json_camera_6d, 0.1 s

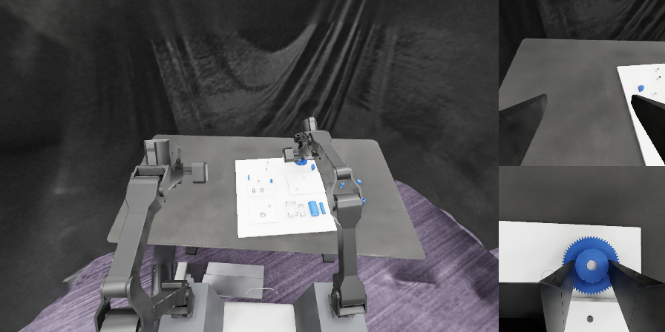R 234 -36 1005, -2 22 97, 99 -10 5, 30. L -216 6 722, 2 -19 98, 100 0 -2, 86. Camera 844, -2 -62 -78
{"right": {"position": [0.234, -0.036, 1.005], "rotation": [-0.112, -0.969, 0.220, 0.994, -0.104, 0.047], "gripper": 0.030}, "left": {"position": [-0.216, 0.006, 0.722], "rotation": [-0.003, -0.982, -0.188, 1.000, 0.001, -0.021], "gripper": 0.086}}

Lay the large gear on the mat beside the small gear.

{"right": {"position": [0.254, -0.030, 0.996], "rotation": [-0.079, -0.972, 0.221, 0.997, -0.075, 0.024], "gripper": 0.024}, "left": {"position": [-0.216, 0.006, 0.722], "rotation": [-0.003, -0.982, -0.189, 1.000, 0.001, -0.021], "gripper": 0.086}}
